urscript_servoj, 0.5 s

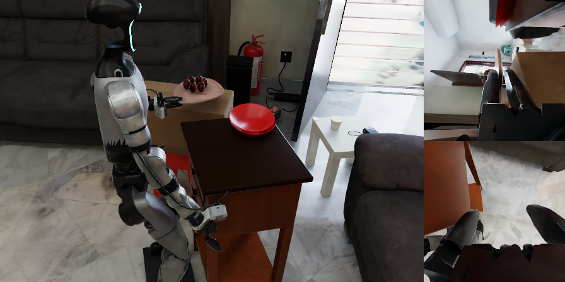R joints -16 -9 -13 75 -2 -7 1, 219 -255 580, 53 -22 -82, -11 -98 19, 78. L joints 27 42 -5 19 55 -18 51, 207 286 794, 100 -6 3, 3 -3 -100, 12. Camera 27 -937 1509, 20 78 -60, 97 -25 0
servoj([-0.2774, -0.1516, -0.2186, 1.3145, -0.0290, -0.1222, 0.0116]) # right
rq_move(0) # right
servoj([0.4658, 0.7393, -0.0811, 0.3292, 0.9652, -0.3195, 0.8931]) # left
rq_move(217) # left

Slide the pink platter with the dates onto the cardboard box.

servoj([0.3960, 0.6848, -0.0753, 0.4817, 0.9500, -0.2675, 0.9117]) # left
rq_move(255) # left
